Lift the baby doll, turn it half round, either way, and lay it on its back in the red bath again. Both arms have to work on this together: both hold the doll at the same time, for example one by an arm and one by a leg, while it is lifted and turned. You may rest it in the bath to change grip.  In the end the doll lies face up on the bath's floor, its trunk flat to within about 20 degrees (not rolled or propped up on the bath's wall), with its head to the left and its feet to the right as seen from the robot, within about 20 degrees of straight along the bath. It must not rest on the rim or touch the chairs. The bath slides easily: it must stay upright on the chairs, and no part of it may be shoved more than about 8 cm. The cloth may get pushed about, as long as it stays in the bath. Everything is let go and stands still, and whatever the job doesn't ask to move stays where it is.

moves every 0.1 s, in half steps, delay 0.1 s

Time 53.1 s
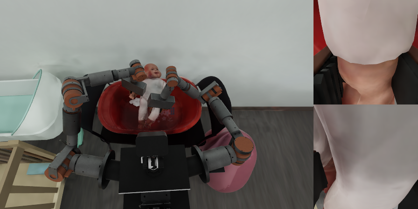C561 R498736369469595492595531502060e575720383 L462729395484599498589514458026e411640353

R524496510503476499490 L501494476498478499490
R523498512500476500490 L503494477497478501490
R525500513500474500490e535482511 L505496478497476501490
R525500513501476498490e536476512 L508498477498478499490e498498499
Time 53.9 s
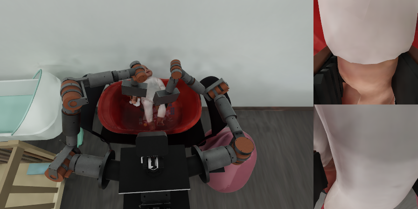C561 R508735374475595483588530538060e584716386 L465727385486598489599513493026e412638350

R511500510500488500490e520482506 L507500490500488500490
R518502518501478498490e521476507 L511500483498480499490e497504505
R522502523501474498490 L512500481498476499490e496504507
R511502513500486500490 L508500489498486499490
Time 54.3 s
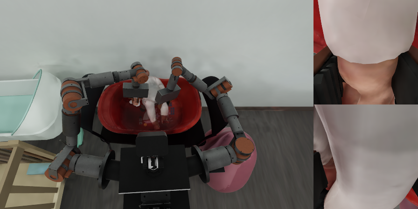C561 R511736377478596480581529551060e587713387 L467727381488598487599513506026e413637349

R508506511500488500490 L506506492498488499490
R513512518501482498490 L511512488497482501490
R514514521501478498490e516486504 L514514487497482501490
R512512515500482500490e516484504 L510512489498482499490
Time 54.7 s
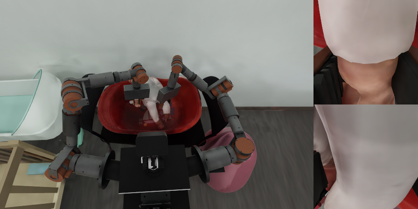C561 R514737380482596477574529561060e588712387 L469729379490598484597513518026e413638349

R510516515501486498490 L509514491498484499490e495506509
R508520515501486498490 L509520491498486499490e496510512
R508522515500486500490 L511522492498486499490
R508522515500486500490 L511520492498486499490
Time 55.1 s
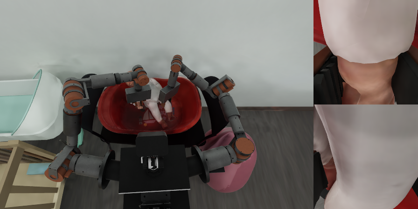C561 R516741384485596476566528569060e590711388 L472732377493598482595512530026e414639350

R509522514501486498490 L509522491498486499490
R507514508501490498490 L505514496500492500490
R503514508500492500490e506494501 L505514496500492500490
R503522511500490500490e508496502 L507520495498490499490e494512515
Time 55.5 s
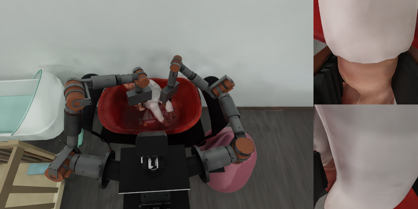C561 R517745386487596475560527575060e591712388 L474736375496598480592512538026e415640351

R507524513501488498490 L507524495498490499490e494516520
R505524512500488500490 L509526496498488499490
R505524512500488500490 L509524496498488499490
R505526512501488498490 L507524495498490499490
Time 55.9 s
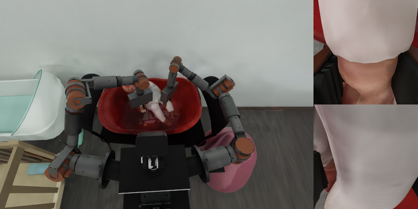C561 R518750389490596475554527580060e592712388 L476741374499598479588511546026e415642353

R503524511500490500490 L507522495500492500490
R503522511498490499490 L506522497500490500490
R503524511498490499490 L506524497498490499490e497516514
R503526511500490500490 L506526497498490499490e495518518
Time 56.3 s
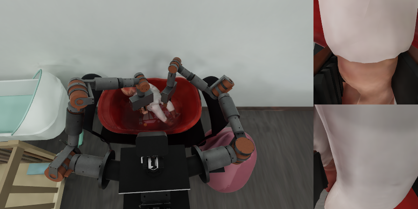C561 R519755392492596474547527584060e591714387 L478746374501598479585511552026e416643354

R503526511501490498490 L507526495498490499490
R503526511501488498490 L506524497498492499490
R502526510500490500490 L506524497498490499490
R502524510500490500490 L508526497500490500490
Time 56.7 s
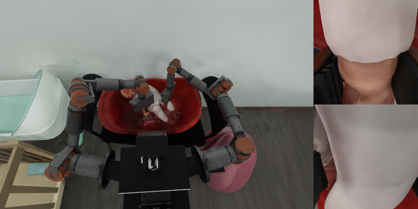C561 R519760394495596474541526587059e591715387 L480751373504597478581510558026e416646356

R503522508500490500490 L506522497499492502490
R503522508500490500490 L506522497497492501490e496518516
R502524510501490498490 L508524497498490499490e492520519
R502526510501490498490 L506526497498488499490
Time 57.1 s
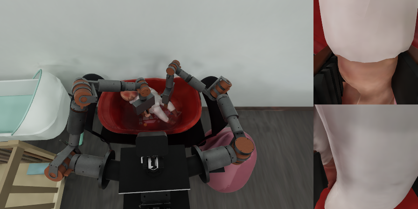C561 R520766396497596474535526590059e590717387 L481756372505597478577510562026e417648358

R502526510500490500490 L506526497500488500490
R502526510498490499490 L508526497500490500490
R502526510498490499490 L507524499498490499490
R502524510500490500490 L507524499498490499490e496520516
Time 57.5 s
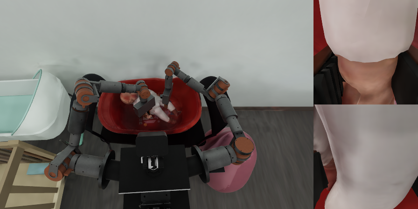C561 R520771399499597474528525592059e588718386 L483762372508597477572510568026e418651360

R502524510501490498490 L506526497498490499490e496520516
R499526511501490498490 L507526495498490499490
R499526511500490500490 L507526499500490500490
R502526510500490500490 L507526499500488500490
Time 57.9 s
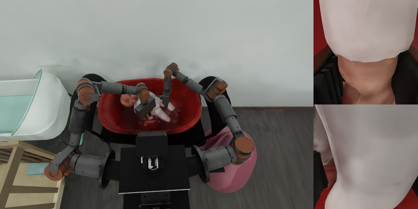C561 R520777401502597474522525594059e586719386 L485767372511597478567509573026e418654362

R500526509500490500490 L508526497498490499490e497520514
R500524509500488500490 L507526499498490499490e495524518
R499524511501488498490 L508526497498490499490
R499526511499488497490 L508526497498490499490
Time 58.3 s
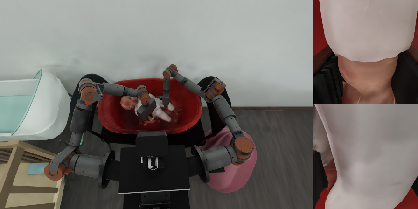C561 R520782404504597475515524596059e584721385 L488773371513597478562509578026e419658364

R501524507498490499490 L507522499498490499490
R498522508500490500490 L505522498500490500490
R499524511500490500490 L507526499500488500490e497522514
R498526508500490500490 L507526499498490499490e492528519
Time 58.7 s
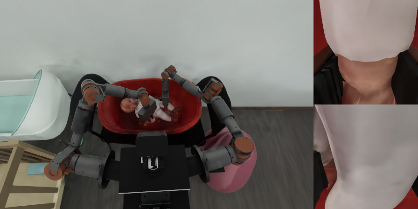C561 R520787406506597475508524597059e580721384 L489778371516596479556509582026e421660365

R498526508500488500490 L510526498496490498490
R499526511501488498490 L507526499498490499490
R499524511501490498490 L507526499500488500490
R498524508498490499490 L507526499500488500490
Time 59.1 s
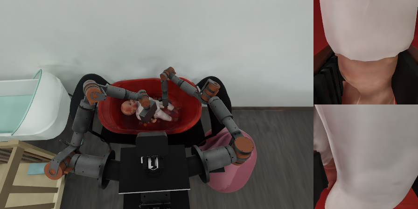C561 R519793408508597476501524597059e577722383 L492783371519596479551509586026e421665367

R498524508498490499490 L506522501498490499490e494526515
R498524508500490500490 L506524501498492499490e491530518
R499524506500490500490 L507526499498492499490
R499524506500492500490 L505524498500492500490
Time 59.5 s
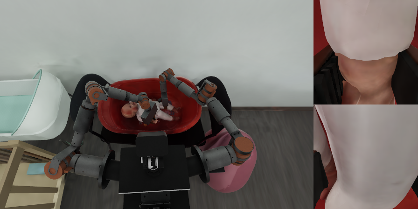C561 R519798410510597477494524597059e573723381 L494788372521596480545508589026e421669369

R499522506501492498490 L504522500500492500490
R498520504501492498490 L503522499498494499490e493524512
R498518504500492500490 L503520499498494499490e490526515
R498518504498494499490 L504516500498494499490
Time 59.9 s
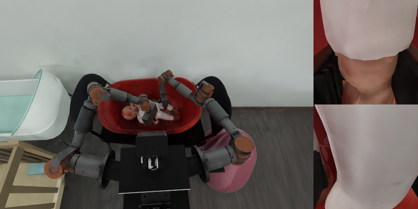C561 R518803411512597478490523597059e569723380 L495793372523596481541508591026e422673370

R498512504 L503512499
R500510500 L500512500
R500512500 L500514500
R500512500 L498514499
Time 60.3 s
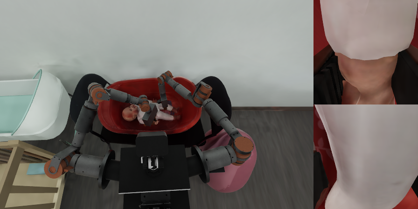C561 R518806412513597478488524596059e566724379 L495796372524595481539508592026e422675371

R503510499 L498510499
R501510498 L498510499e491516509
R500510500 L500510500e491516509
R502508501 L501508498
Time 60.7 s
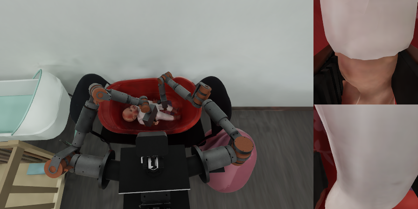C561 R518808412513597478488524596059e565724378 L495798372523595481539508592026e422678372

R502506501 L498506499
R500506500 L498506499
R500506500 L500506500
R500506500 L500506500
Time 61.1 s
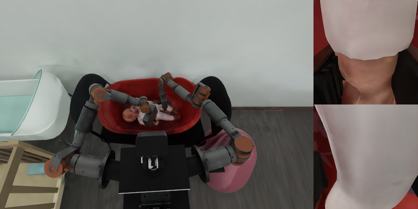C561 R518809412513597478488524596059e565725378 L495799372524595481539509592026e422679372

hold
R503504499 L498504499
R503504499e504510500 L498504499
R500504500 L500504500e493510505
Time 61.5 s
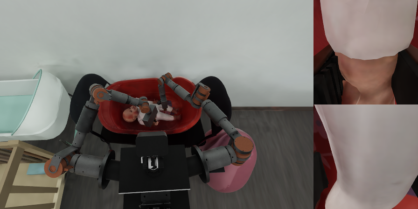C561 R518810412513597478488524596059e564725377 L495800372524595481539508592026e422680373

R500506500 L500506500e493512505
R501506498 L498506499
R500504500 L498504499
R502504501 L500504500
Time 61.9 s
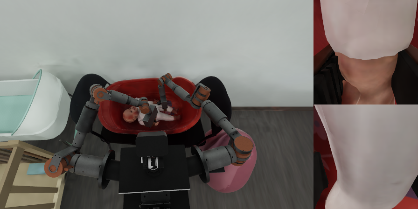C561 R518811412513597478488524596059e564726377 L495801372524595481539509592026e421681373

R500506500 L500506500
R500506500 L498506499
hold
hold
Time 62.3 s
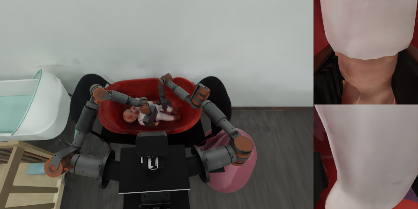C561 R518812412513597478488524596059e563726377 L495802372524595481539509592026e421682373

hold
hold
R501500498500498500514 L500500500500498500524
R500500500500498500514 L500500500500498500524
R502500501500500500507 L498502499502500501515
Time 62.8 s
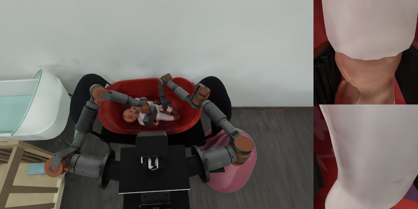C561 R518812412513597478486524596069e564726377 L495802372524595481538509592042e421682373

hold
hold
hold
R496482503 L495482504
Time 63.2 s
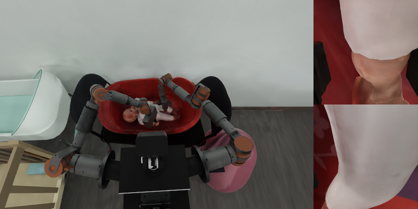C561 R518812412513597478486524596073e564726377 L495803372523595481538509592050e421681373

R495466506 L492466507
R490438515 L486440513
R487416520 L483418516
R493404514 L474404525
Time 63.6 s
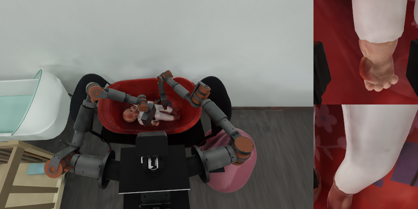C561 R518803414514596478487524596073e563721378 L492793373522596482537509592050e417675373

R500396504 L464400531
R508400497 L459400535
R513402493 L455402535
R512422495 L462420530e466444478
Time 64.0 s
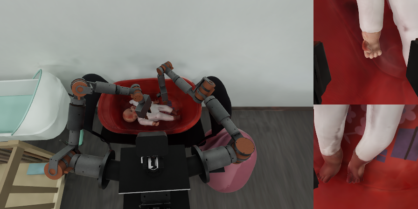C561 R517784414514596477487524596073e565713380 L485775379522596482538509592050e406665372

R507440495 L474440525e484452476
R504470497 L485470515
R501494503 L498492504
hold
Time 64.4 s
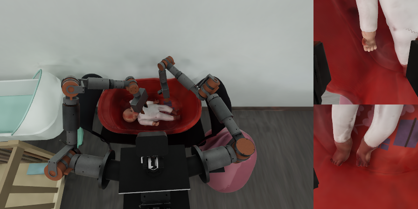C561 R519770413514597478486524596073e570708382 L479761383523596482538509592050e400656368

hold
hold
hold
hold
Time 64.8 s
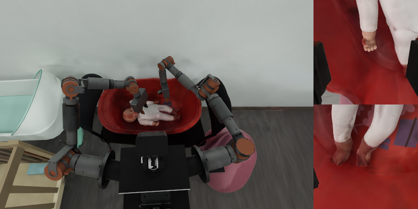C561 R519771413514597478487524596073e570708382 L479762383523596482538509592050e400656368

hold
hold
hold
hold
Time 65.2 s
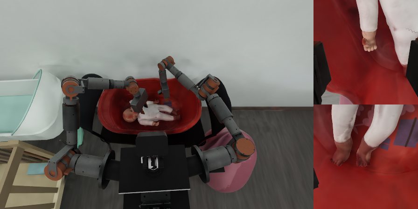C561 R519771413514597478487524596073e570708382 L479762383523596482538509592050e400656368

hold
hold
hold
hold
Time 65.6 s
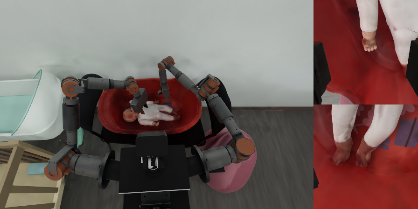C561 R519771413514597478487524596073e570708382 L479762383523596482538509592050e400656368

done
